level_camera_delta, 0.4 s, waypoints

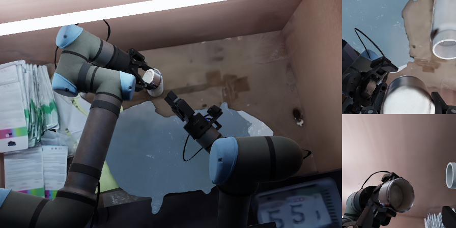R -13 1159 340, -69 -16 71, -11 99 12, 88. L -68 1131 386, 70 69 -17, 0 24 97, 61. Camera 1405, 0 97 23, 100 0 0

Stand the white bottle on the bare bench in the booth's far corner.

R508533512537490441500 L502520531502469561460
